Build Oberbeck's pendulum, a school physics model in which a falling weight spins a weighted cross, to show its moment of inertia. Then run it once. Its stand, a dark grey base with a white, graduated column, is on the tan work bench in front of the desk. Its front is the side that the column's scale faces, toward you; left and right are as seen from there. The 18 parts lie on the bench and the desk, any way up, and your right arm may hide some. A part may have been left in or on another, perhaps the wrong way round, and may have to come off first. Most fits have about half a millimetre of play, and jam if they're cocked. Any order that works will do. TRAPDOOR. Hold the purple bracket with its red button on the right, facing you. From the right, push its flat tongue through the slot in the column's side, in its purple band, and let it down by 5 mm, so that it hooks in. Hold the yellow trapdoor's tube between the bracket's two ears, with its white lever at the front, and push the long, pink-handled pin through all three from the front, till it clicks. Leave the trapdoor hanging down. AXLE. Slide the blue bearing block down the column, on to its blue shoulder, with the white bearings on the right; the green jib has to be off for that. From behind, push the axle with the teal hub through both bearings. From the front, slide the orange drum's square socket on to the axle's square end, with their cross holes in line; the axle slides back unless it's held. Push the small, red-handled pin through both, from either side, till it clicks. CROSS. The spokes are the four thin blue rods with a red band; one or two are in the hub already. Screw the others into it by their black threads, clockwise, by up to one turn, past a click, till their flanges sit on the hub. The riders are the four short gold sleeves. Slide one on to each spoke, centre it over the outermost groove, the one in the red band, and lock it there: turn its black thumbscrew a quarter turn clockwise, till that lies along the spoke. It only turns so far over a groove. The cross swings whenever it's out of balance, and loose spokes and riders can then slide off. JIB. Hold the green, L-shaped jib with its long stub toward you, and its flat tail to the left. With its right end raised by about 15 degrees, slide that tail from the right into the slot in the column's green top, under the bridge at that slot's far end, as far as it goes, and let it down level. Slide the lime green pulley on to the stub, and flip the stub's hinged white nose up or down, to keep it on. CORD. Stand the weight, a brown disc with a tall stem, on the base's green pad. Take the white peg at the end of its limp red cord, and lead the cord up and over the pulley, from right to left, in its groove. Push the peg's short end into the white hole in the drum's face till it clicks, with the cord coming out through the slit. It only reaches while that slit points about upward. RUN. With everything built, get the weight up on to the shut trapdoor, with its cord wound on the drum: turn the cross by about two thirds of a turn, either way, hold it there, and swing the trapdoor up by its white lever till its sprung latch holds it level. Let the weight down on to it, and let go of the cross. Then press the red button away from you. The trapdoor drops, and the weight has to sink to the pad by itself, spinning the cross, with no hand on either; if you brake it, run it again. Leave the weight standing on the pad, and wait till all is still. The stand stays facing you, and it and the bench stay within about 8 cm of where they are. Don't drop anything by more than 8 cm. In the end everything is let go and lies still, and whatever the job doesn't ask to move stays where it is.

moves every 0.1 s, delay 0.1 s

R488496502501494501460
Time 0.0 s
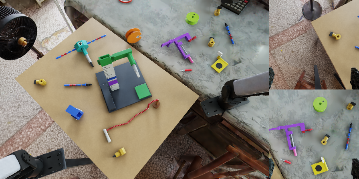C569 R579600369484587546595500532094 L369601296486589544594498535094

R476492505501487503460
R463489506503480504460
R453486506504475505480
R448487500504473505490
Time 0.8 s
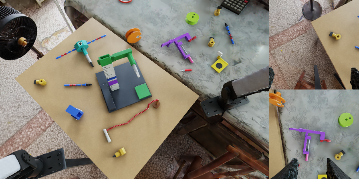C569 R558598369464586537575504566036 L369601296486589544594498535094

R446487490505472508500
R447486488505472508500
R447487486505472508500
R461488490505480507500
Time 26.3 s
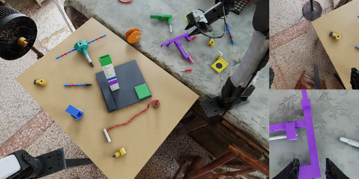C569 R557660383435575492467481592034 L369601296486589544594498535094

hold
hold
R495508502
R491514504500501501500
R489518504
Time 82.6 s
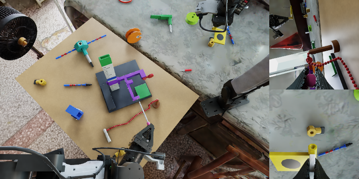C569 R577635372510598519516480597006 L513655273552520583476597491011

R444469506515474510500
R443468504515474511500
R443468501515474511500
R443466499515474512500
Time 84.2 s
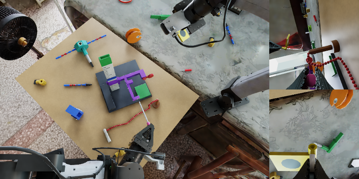C569 R532621356470590533442456569005 L513655273552520583476597491011

R460477477508479513500
R465478479507482513500
R464477476508481514500
R462476473508479514500
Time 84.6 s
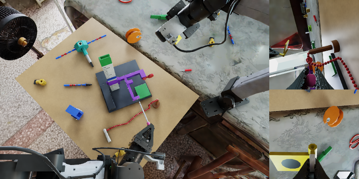C569 R526619351463587531434451557005 L513655273552520583476597491011

R466478476507482513500
R465477473507480514500
R465476470508479515500
R469478474506482514500
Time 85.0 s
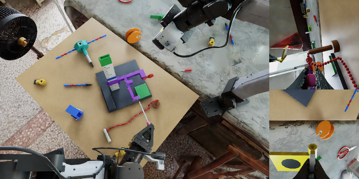C569 R520617344456585528428447544005 L513655273552520583476597491010

R467476470506480516500
R466476467507479516500
R470478471506482515500
R469477467506480516500
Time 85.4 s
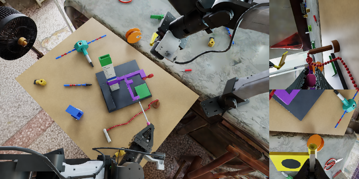C569 R513616335446581523423442527005 L513655273552520583476597491010

R469477465507479518500
R472478468505482516500
R472477464505480517500
R470476462506479519500
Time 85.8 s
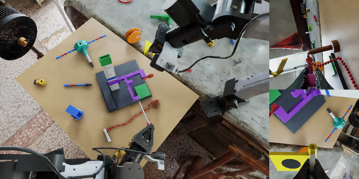C569 R508615327439578517423437512005 L513655273552520583476597491010

R474478466505481518500
R474481463505480519500
R472481460505479521500
R475481463504481519500
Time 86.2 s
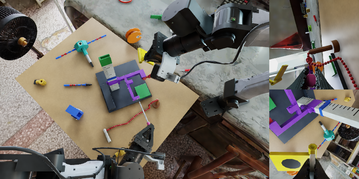C569 R504618318433573510426433496005 L513655273552520583476597491010

R477486463504482519500
R478489463504482521500
R481494462503482520500
R485499466502484518500
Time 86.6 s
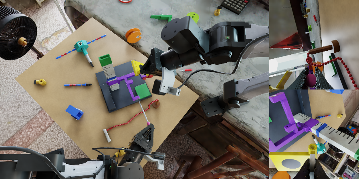C569 R502624308428570502431430483005 L513655273552520583476597491010

R486500471501487518500
R488498475500489517500
R490497479499491516500
R490494482499492515500
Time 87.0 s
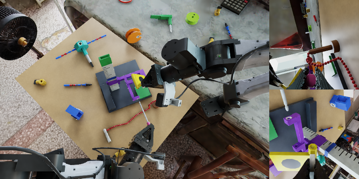C569 R503634303427569498434429477005 L513655273552520583476597491010

R491496485499493513500
R491496487498494512500
R491496489498495510500
R494499490498496508500
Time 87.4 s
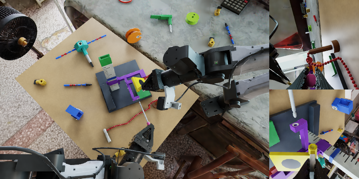C569 R503638303425566497436427475006 L513655273552520583476597491010

R496501491498497506500
R497503492497497505500
R497502492497498505500
R497503493497498504500
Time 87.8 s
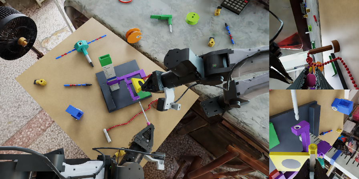C569 R503640303424565497438426474006 L513655273552520583476597491010

R497503494498498504500
R497505495498499503500
R497506495498499503500
R495501495498499504500
